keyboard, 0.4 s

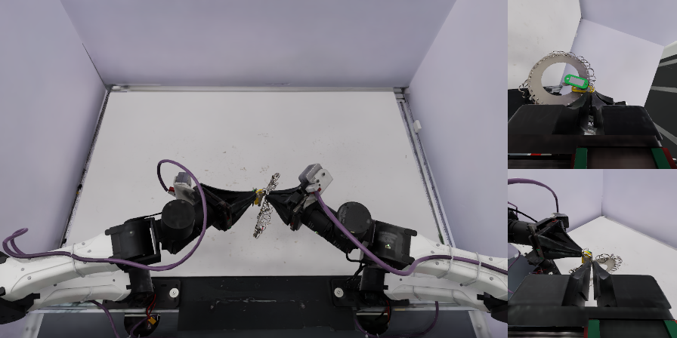R 41 643 322, -77 4 63, 64 7 77, 2. L -11 642 321, 66 23 72, -2 -95 32, 3. Camera 946, 0 86 52, 100 0 0

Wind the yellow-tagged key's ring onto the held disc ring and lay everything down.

R> f1 s1 q1 x2 L> r1 w1 x3
